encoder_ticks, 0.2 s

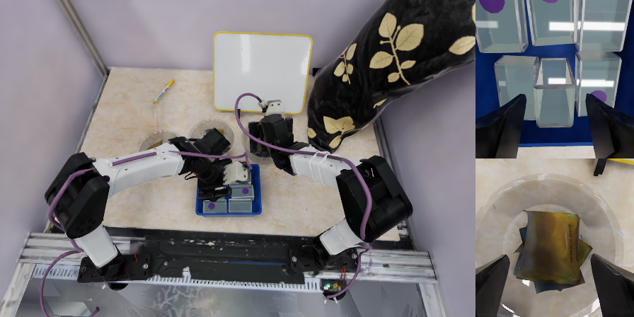R joints 27 88 44 7 18 12, 378 -169 92, 81 6 -58, 8 -100 1, 86. L joints -50 103 70 -40 16 40, 216 10 62, -3 -40 -92, -100 4 2, 63. Camera -123 -47 864, 49 -2 -87, -5 -100 0
2350,3048,2549,2131,2258,2181,86,1481,3215,2846,1592,2228,2501,63

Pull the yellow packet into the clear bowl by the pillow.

2362,2957,2559,2035,2265,2185,87,1487,3168,2906,1488,2230,2507,63
